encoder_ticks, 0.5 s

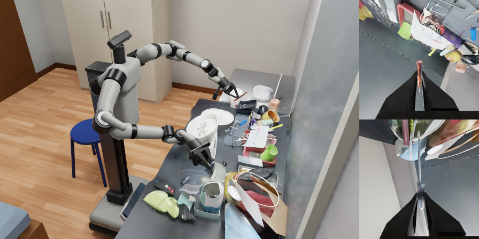R joints -37 63 -52 -112 -102 20 -69, 576 -329 278, 78 -56 -28, 61 78 14, 16. L joints -29 72 -26 -118 -63 -14 -36, 566 264 288, 78 -10 -61, -25 86 -45, 10. Camera 768 -1210 1123, -29 77 -56, 94 35 0
1628,2762,1459,768,891,2276,1266,16,1713,2866,1751,701,1336,1885,1643,10

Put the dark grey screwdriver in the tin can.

1639,2727,1474,816,851,2293,1292,9,1654,2827,1730,600,1110,1724,1741,4
